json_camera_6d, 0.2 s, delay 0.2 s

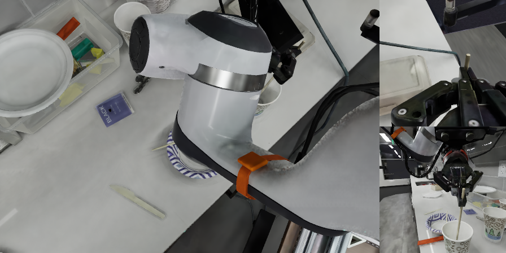R 197 -142 628, 77 -12 63, 40 86 -32, 4. Camera 768, 0 -33 -95
{"arm": {"position": [0.197, -0.142, 0.628], "rotation": [0.506, -0.495, -0.706, 0.397, 0.861, -0.318], "gripper": 0.004}}

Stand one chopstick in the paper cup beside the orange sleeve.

{"arm": {"position": [0.191, -0.133, 0.648], "rotation": [0.510, -0.491, -0.707, 0.413, 0.860, -0.299], "gripper": 0.000}}
